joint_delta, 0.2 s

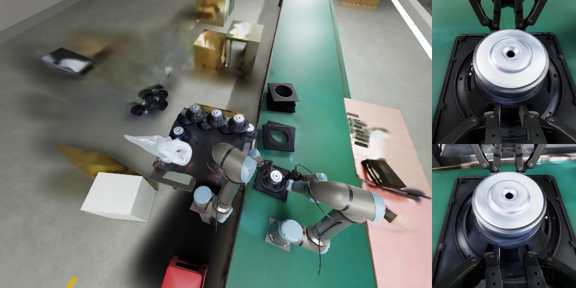R joints -87 -106 -141 -20 126 -85, 383 -237 19, 3 61 -80, 100 -3 2, 32. L joints -106 -111 -131 -18 60 73, 387 -108 23, 0 -54 -84, -100 3 -2, 32. Camera -263 91 1304, 51 19 -84, 37 -93 1

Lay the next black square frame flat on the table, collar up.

R486515506467501484501 L509520496480498510501
